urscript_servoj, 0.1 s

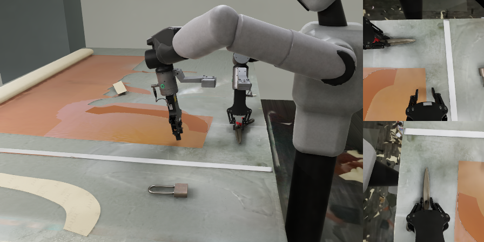R joints 64 55 -78 -126 22 50 59, 262 -51 19, -9 40 -91, 98 22 0, 23. L joints -110 23 128 -74 -24 -43 -72, 430 128 50, -20 -3 -98, -16 99 1, 47. Camera 81 1099 522, 31 -87 -39, -94 -33 -1
servoj([1.1249, 0.9628, -1.3556, -2.1956, 0.3887, 0.8688, 1.0218]) # right
rq_move(173) # right
servoj([-1.9123, 0.4065, 2.2275, -1.2988, -0.4130, -0.7485, -1.2645]) # left
rq_move(87) # left

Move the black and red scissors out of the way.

servoj([1.1530, 0.9650, -1.3383, -2.2067, 0.4057, 0.8897, 1.0492]) # right
rq_move(255) # right
rq_move(90) # left
